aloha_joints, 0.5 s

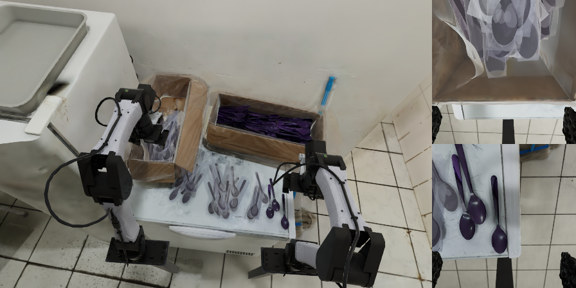R joints -5 76 56 -67 0 2, 218 -288 164, 4 -1 -100, -13 -99 0, 92. L joints -2 109 103 -85 0 3, 349 260 218, -2 1 -100, -9 -100 -1, 93. Camera -97 2 984, 52 2 -86, 6 -100 1
[-0.037, 1.896, 1.792, -1.484, -0.003, 0.044, 0.99, -0.079, 1.326, 0.982, -1.174, 0.008, 0.042, 0.98]

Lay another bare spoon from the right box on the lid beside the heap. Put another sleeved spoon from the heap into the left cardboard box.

[-0.035, 1.853, 1.816, -1.506, -0.003, 0.045, 1.00, -0.081, 1.348, 0.999, -1.174, 0.008, 0.034, 1.00]
